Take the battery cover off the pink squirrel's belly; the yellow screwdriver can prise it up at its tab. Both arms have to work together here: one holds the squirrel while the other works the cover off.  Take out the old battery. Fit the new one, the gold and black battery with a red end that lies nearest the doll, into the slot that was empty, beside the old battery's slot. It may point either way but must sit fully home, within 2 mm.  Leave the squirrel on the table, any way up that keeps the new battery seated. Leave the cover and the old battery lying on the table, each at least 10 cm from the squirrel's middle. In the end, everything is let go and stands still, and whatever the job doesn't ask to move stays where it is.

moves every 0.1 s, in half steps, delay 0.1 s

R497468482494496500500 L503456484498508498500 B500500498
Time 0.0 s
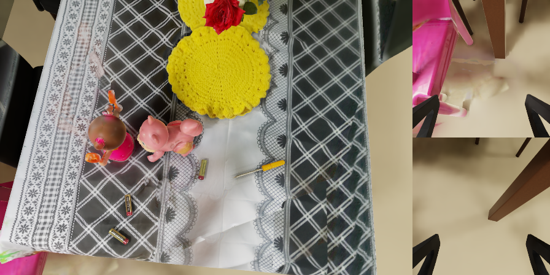C573 R556757207506566575598480510089e555703089 L414759197481568571598521506089e433703081

R498436462488494501500 L512418465496518496500
R499418454486490501500 L510394459498522496500
R497422452486490501500 L507404452496522496500
R503426448486492499500 L515412449492522496500
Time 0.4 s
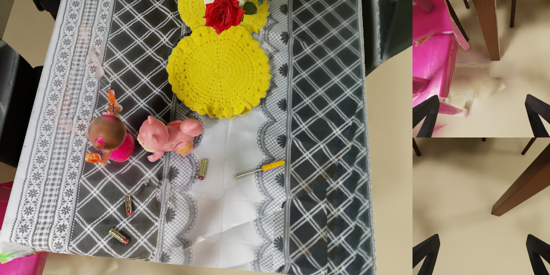C573 R553743200501571570597483516089e560702085 L415741192489568572598519496089e426701075

R501426450486492499500 L517410451492522496500
R501422456486490501500 L516402463494524496500
R500418462484490501500 L514400469494524496500
R500410470486490499500 L515398481494524496500
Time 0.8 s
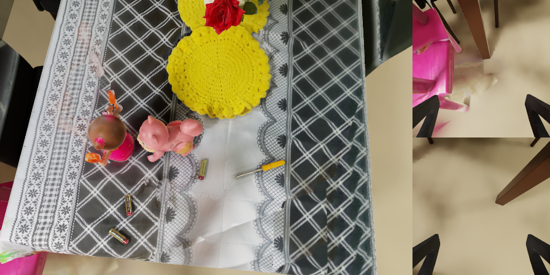C573 R553729190496578562596486524089e567699084 L417721184501571570597516482089e415696070

R495404478488490499500 L516388497496524496500
R497404480486490499500 L516386503496526494500
R499404484486492499500 L512384503498524496500
R509398483486488499500e568380532 L512386503496524498500
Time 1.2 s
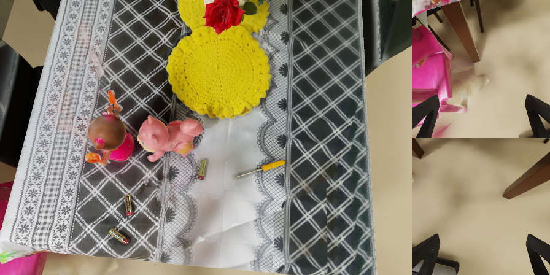C573 R549712185489584554594491533089e574691090 L418698183514572568594512468089e406686074

R515416491490496495500e535402514 L512430499496516498500e464400500
R514418495494494496500 L506422500496514498500e464390498
R503456488490500497500 L498456496494508498500
R501438486490492499500 L504430498494514498500
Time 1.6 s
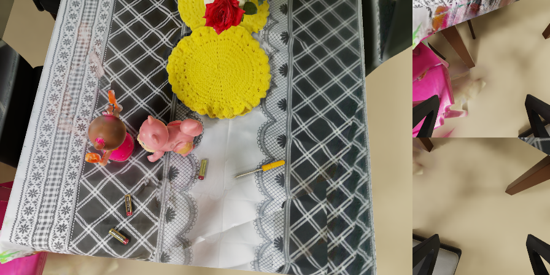C573 R550698183487587548592493538089e582674093 L420683184522573565590511458089e399669076

R501452490490500497500 L506448498496510496500
R505432490492494498500 L506426498496514498500
R499452490492500498500 L506450496496510498500e484412493
R501432488492494500500 L504428498494514496500e478394499
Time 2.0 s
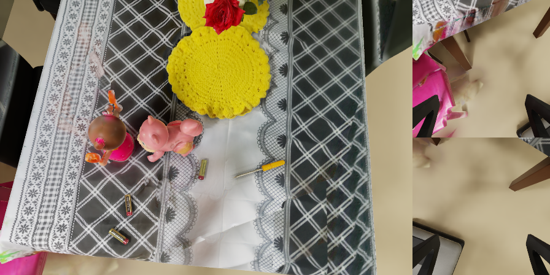C573 R549689180484589543590496542089e584661094 L421671184528573562586509450089e396655076

R501450490490500497500 L500448500496510498500
R503434488490494497500 L504426500496514498500
R503450490492500496500 L506452496494510498500
R503430488492494500500 L502426498496514498500
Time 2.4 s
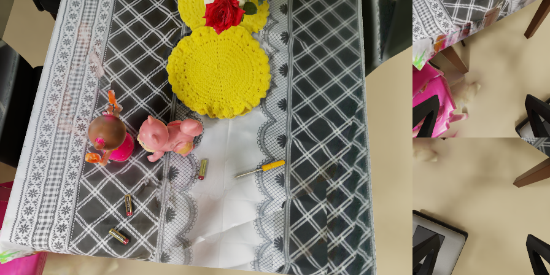C573 R548679178483591537589498546089e586646095 L420658185534573559582507444089e393637076

R501450490490500497500 L506448496496510496500
R503432488490494497500 L502428498494512498500
R501450490492500498500 L504448498496510498500
R504466496 L500468500498506500500
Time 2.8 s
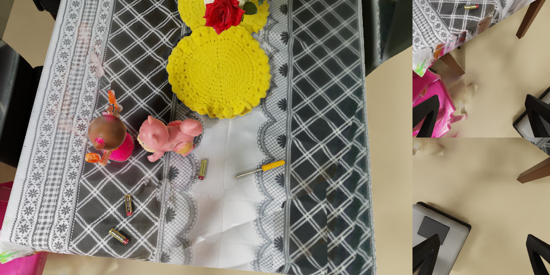C573 R547671176481593531587502549089e588635095 L421648185539574555579505438089e392626076

R506488500 L502496496
R500496496 L498508494
L500506496
L498510496
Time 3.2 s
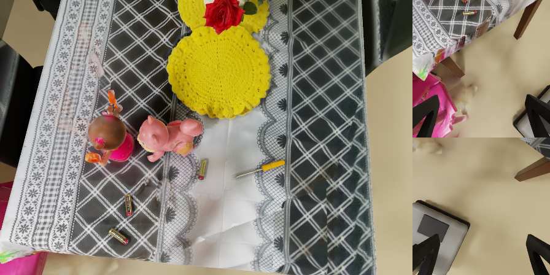C573 R548668175483594531588500548089e588630095 L422644185540573555577505437089e392619076

L498508496
L500506498
hold
hold
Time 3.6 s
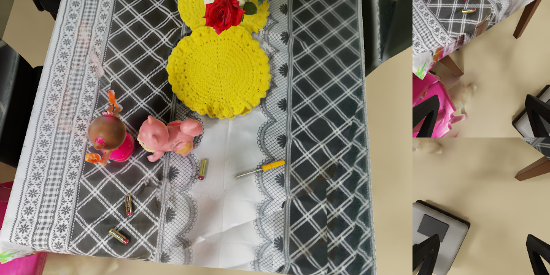C573 R548668175483594530588500548089e588630095 L422646185540574554578504437089e392620076

L498496500
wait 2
B504498501
B509496501
B513494501
B516492501
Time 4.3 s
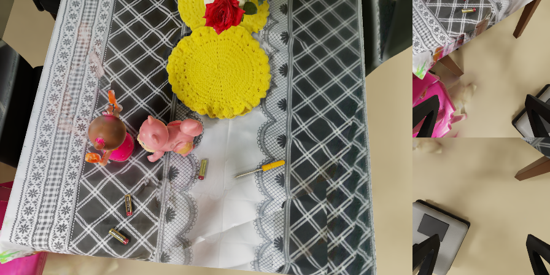C573 R548668176483594530588500548089e588630096 L422646185540574554577504437089e392620077

B517491501
B518491501
B518491501
B518492501
